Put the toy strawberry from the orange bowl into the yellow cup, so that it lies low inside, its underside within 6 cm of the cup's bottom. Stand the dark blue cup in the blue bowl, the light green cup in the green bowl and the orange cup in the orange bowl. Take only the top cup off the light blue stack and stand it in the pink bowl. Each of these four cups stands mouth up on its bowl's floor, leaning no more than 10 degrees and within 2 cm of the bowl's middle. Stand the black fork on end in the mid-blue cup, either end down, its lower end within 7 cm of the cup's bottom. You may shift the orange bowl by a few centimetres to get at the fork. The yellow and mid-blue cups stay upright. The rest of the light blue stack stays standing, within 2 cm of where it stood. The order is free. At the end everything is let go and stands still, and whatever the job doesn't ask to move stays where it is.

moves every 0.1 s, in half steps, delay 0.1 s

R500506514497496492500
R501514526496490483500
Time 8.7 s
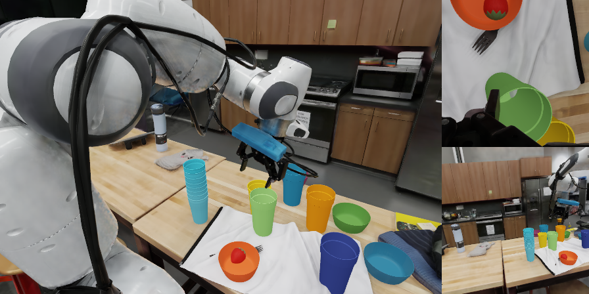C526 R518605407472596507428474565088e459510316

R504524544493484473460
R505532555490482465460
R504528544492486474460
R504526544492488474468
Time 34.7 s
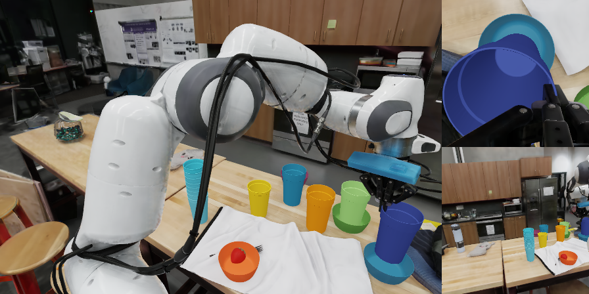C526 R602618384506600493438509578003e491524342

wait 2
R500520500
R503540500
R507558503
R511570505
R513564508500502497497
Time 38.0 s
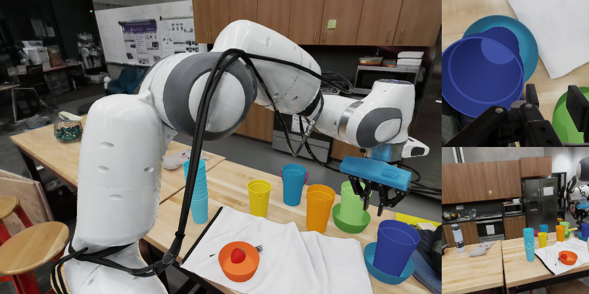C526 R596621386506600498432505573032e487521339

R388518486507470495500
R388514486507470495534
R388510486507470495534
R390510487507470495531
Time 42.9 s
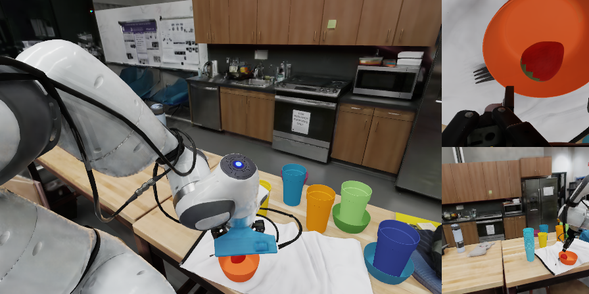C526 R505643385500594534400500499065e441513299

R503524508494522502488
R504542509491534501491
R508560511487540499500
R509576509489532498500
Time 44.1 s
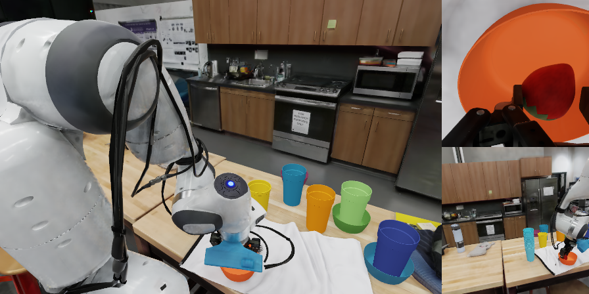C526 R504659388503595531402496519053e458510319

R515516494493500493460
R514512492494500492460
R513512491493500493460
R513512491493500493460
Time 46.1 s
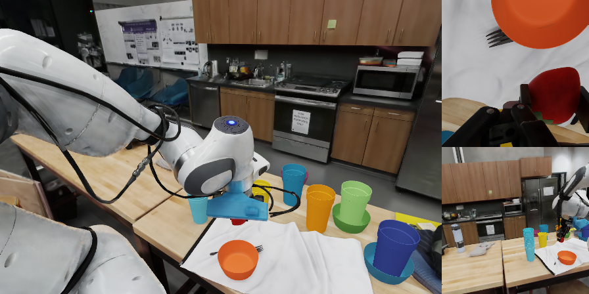C526 R508627395505595529402500517042e430515301

R531494547481504504490
R536500562479504505490
R540502574477504506490
R544502579476504507490
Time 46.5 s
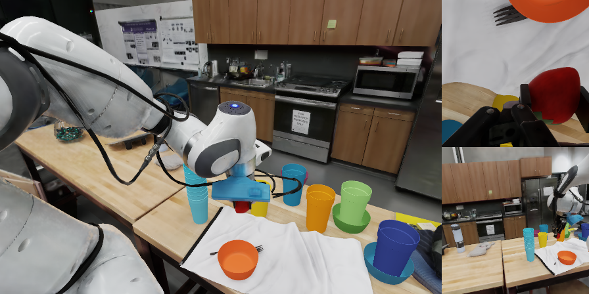C526 R511624404506597525402501517042e435513309

R545502581476506507490
R545502581477506506490
R545500581479506508490
R545500581479504508490
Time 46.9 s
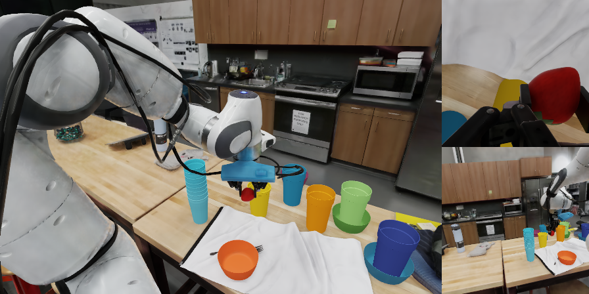C526 R516624417504598517402501517042e447510321

R546498580477504506490
R536498555483506504490
R533498550483506504490
R530496543485506503490
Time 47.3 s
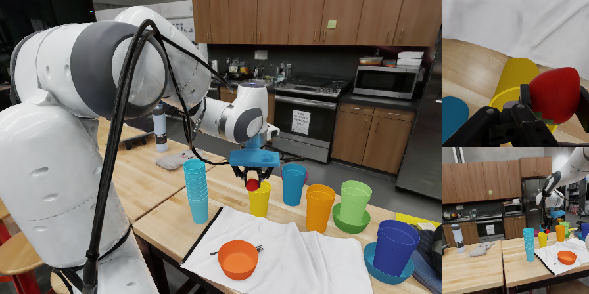C526 R521624429502599511402500517042e460511330

R529492538484506502490
R523492526487504502490
R522492521487504502490
R520492515488504501490
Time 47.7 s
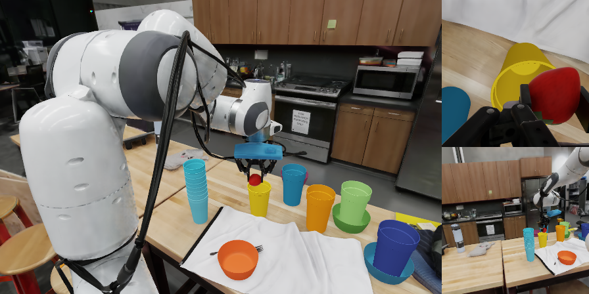C526 R524624436500600508402499517042e467514336

R519492513487506499490
R515492511487506499490
R513492508487504499490
R512492506489504498490
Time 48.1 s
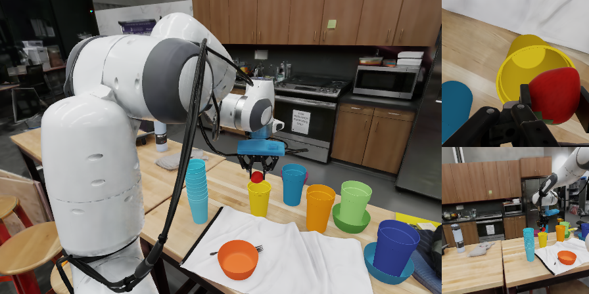C526 R526624440499600505402498518042e472515339

R512490506489504498490
R511490505489504498490
R507490500490504500490
R504490495492504499490
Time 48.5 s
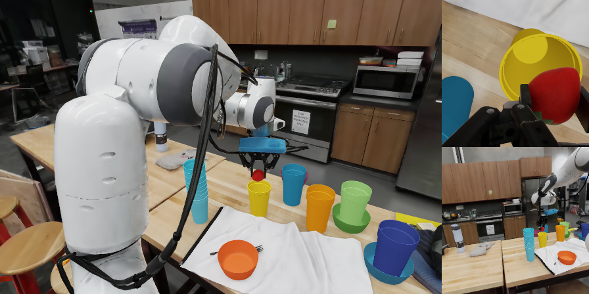C526 R528623442499600504402498517042e475517341

R503492490492506499490
R502492486490506497490
R502490486490504497490
R502490486492504496490
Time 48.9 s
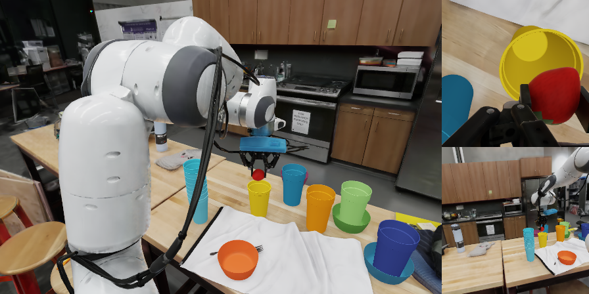C526 R528624443498600503402498518042e476517341

R502490489493504497490
R501494492
R501496492
R501498494
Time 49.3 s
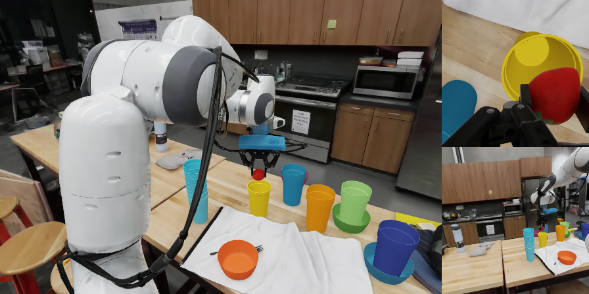C526 R528623442500600500402500520042e476517342

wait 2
R502520496
R501540494
R501556494
R502568499
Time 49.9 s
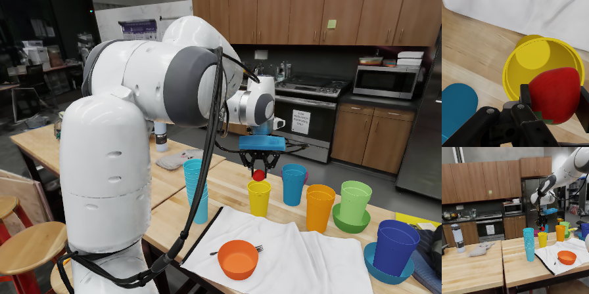C526 R528624441500600498402500520042e476518342

R504568502
R503566505
R505558504
R506552505506500498490
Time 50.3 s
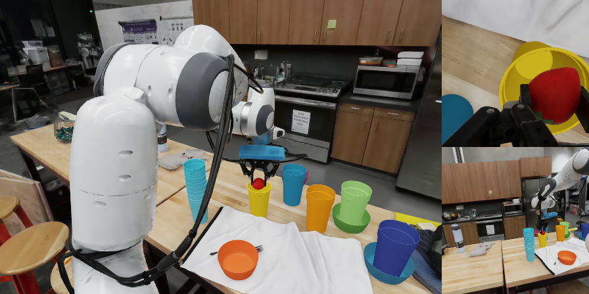C526 R528632441499600497402499520042e479519344

R505542504505500497490
R503536505505500497490
R503528505
R502524503
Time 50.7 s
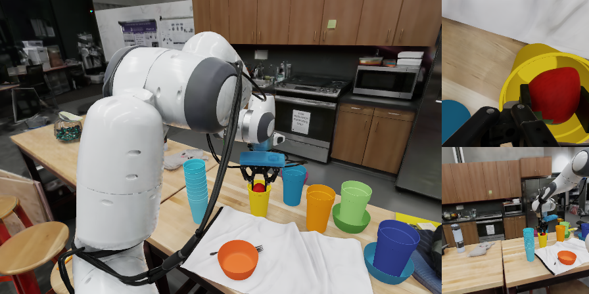C526 R528637441499600498402499520042e481521345

R502518503505500497514
R502516503505500497505
R502514503505500497505
R501512504
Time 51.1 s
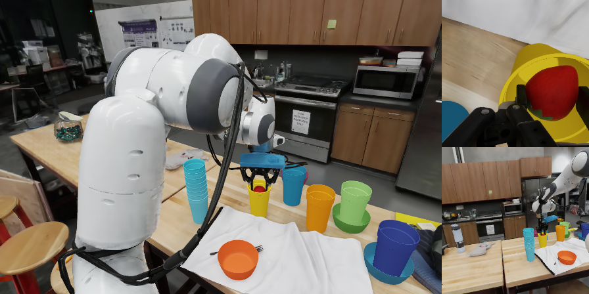C526 R528639441499600498402499520047e482521345

R500512503
R500512503
R500510500
R500506500
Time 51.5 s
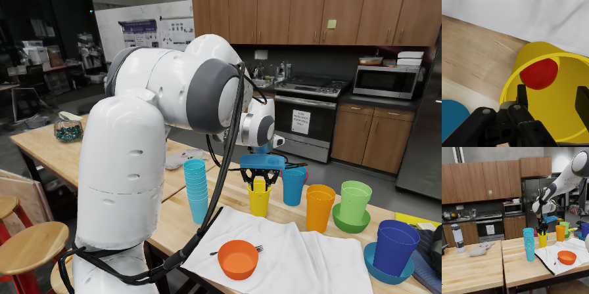C526 R528640441500600499402500520046e482521345

hold
hold
hold
R499460498
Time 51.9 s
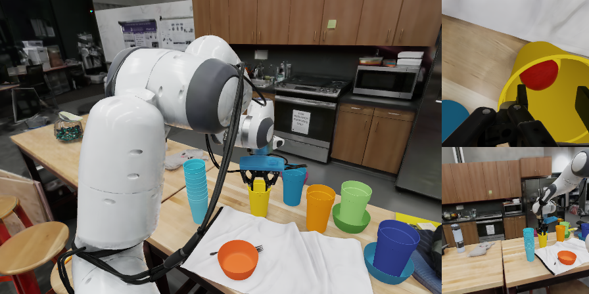C526 R528640441500600500402500519046e481521345

R499424498
R498378497
R493344493
R485326493
R479322495500498507500
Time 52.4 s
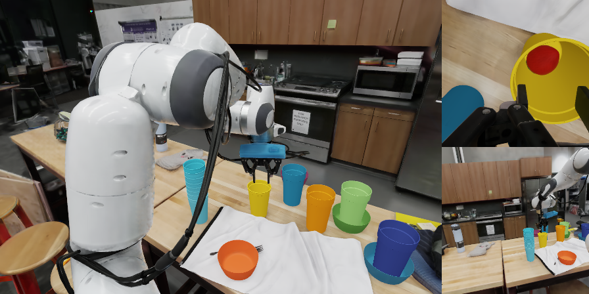C526 R530626441504600500402503521046e476518342

R454342493505498507500
R431362492507498507500
R409404488512500506500
R396436485513500505500
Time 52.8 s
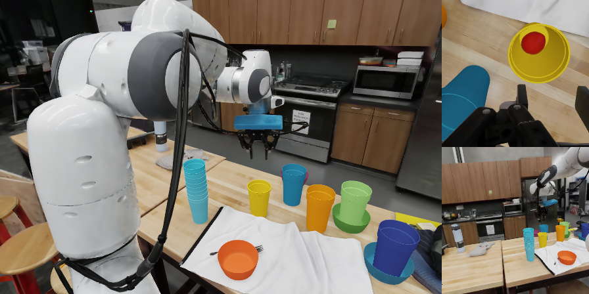C526 R527603442505600504403504524046e466514336

R389468478514502502540
R388486473514504500540
R390494475518508497538
R392496475519510496528
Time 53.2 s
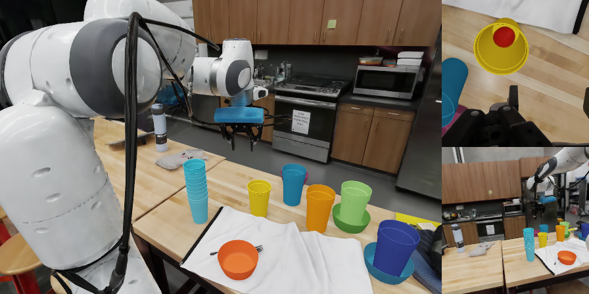C526 R512596441505599511403502525064e455511329

R394496474519510496519
R394494474519510496510
R394494474519510496500
R395494476519510496500
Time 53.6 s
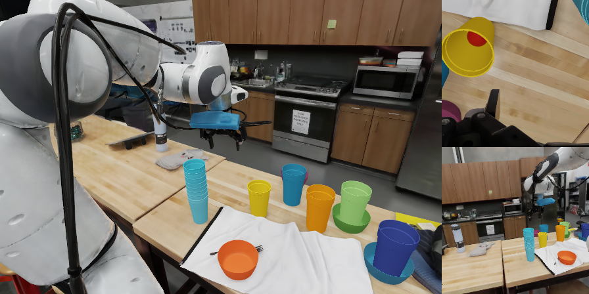C526 R498596440507598520404501530088e443511320

R425496480515508497500
R432498479512506496500
R440498484512506496500
R439500489512506499500
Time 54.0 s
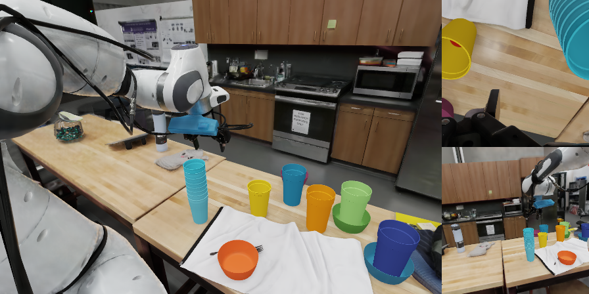C526 R486594438511596526406502533088e434512312

R450500491510504500500
R455500492507504500500
R461500493507504500500
R462502495507504500500
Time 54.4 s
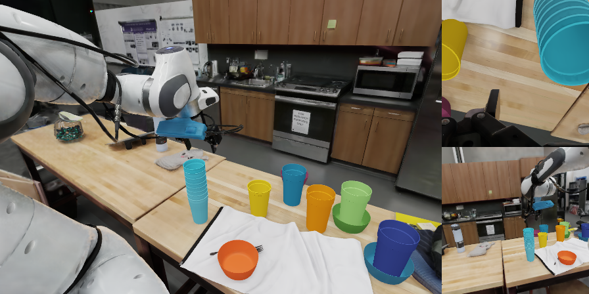C526 R480594436513594530407501536088e429514307

R462502495506502501500e481510477
R463502496e485508479
R466502497506502501500
R469502497
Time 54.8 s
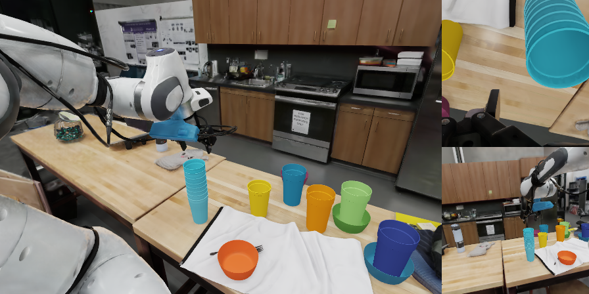C526 R476594436514593532407501537088e427515304

R471502496
R476502497
R480502499
R483504500
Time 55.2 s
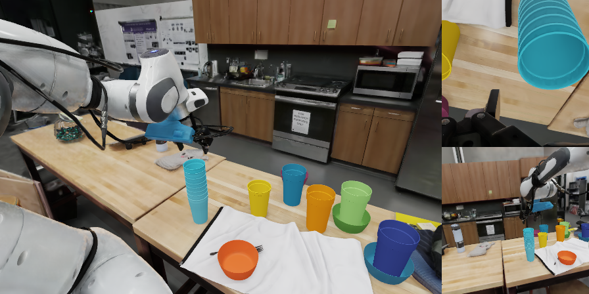C526 R474594435515593534407501538088e426516302

R484504502
R484504502
R488504501
R494502499
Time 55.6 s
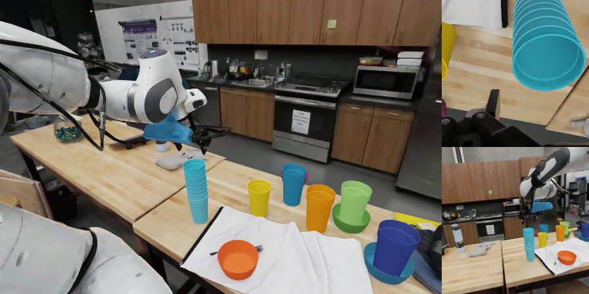C526 R473594436514593534407500538088e426516302

hold
R504500499
R507498500
R506500501
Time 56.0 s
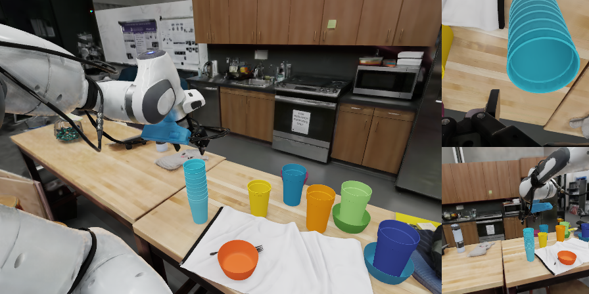C526 R472594435514593534408500538088e425516301

R504500502
R501498502
hold
hold
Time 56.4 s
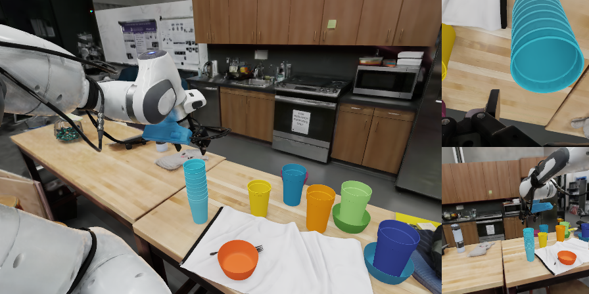C526 R472594435514593534408500538088e425516302

hold
R501516504502510499500
R502534506502522499500
R502554506502526499500
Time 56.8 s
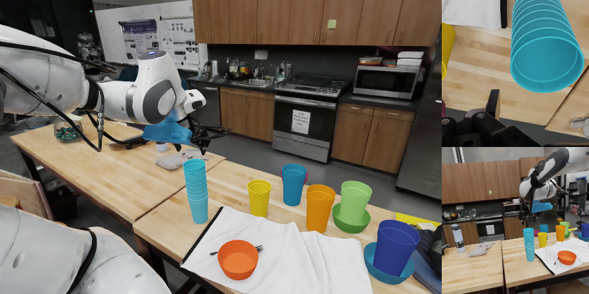C526 R473595436515593534408501539088e424516302

R501568504503526500500
R501564504503520500500
R501556504501514502500
R501542504502508503500
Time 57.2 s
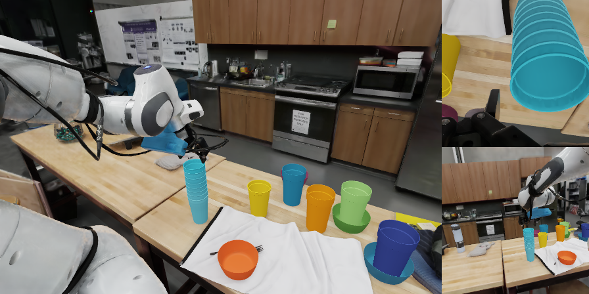C526 R473603436520592533412502547088e422517305

R499532506502506503500
R497526507502506503500
R495522506
R493516505500504503460
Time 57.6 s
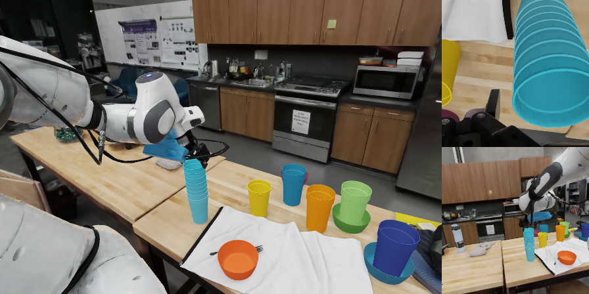C526 R473607436520592533413502549088e423516307

R493512505500504503460
R496510505500504503460
R496508505500504503460
R496508505500504503460
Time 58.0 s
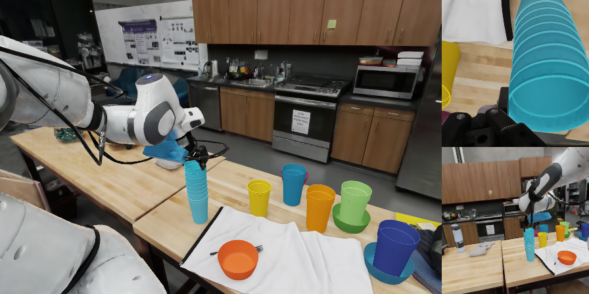C526 R473607436520592533413501549073e423516307

R496508505500504503460
R495508503500502503460
R495508503
R495508503
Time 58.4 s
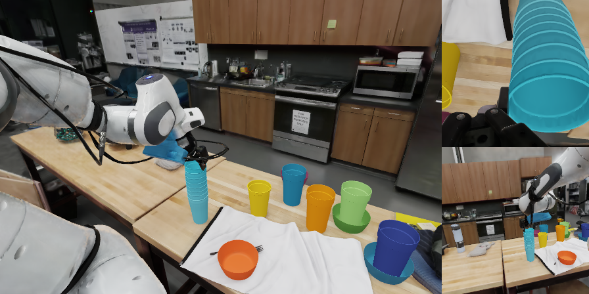C526 R473607436520592533414501550073e423516307

R494508502
R496508501
R496490501
R494470499
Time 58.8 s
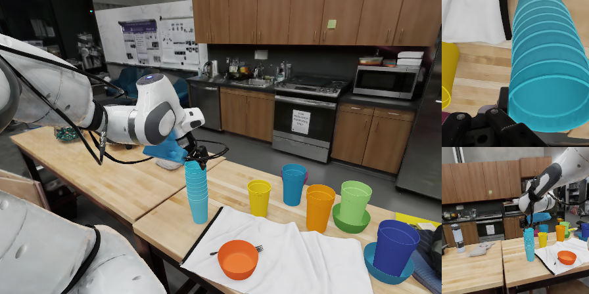C526 R473607437520592534414500550073e424516307

R494434499
R496400498
R498358494
R499332488
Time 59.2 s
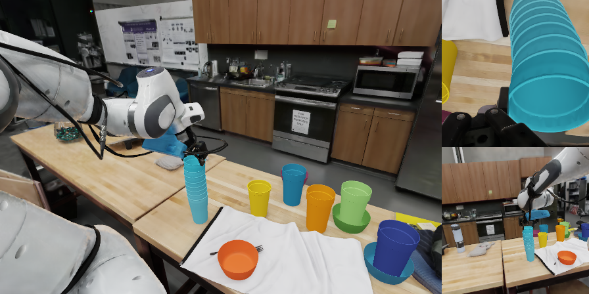C526 R473602438518593533414499551073e424516307

R504324488
R506326488
R530382498
R554436511
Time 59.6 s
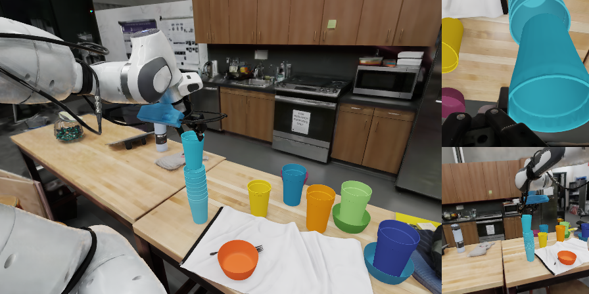C526 R473580439518592534414498551073e422517304

R575482520496500498490
R587506529
R591508539
R591506546498494497490
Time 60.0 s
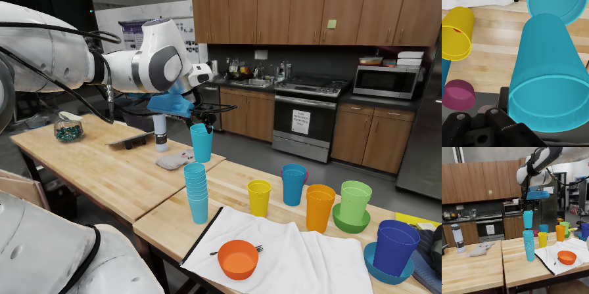C526 R482578442519593532416499554073e426515309

R588504548499494496490
R586502549499494496490
R584500551499494496490
R586500549499494496490
